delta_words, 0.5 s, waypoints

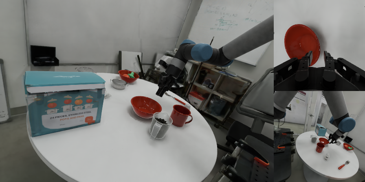R 206 296 686, -27 92 -27, 65 39 66, 30. Camera 402, 11 42 90, 97 -25 0

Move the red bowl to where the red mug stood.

R left 14 down 49 near 13 tipaway 0 open 1
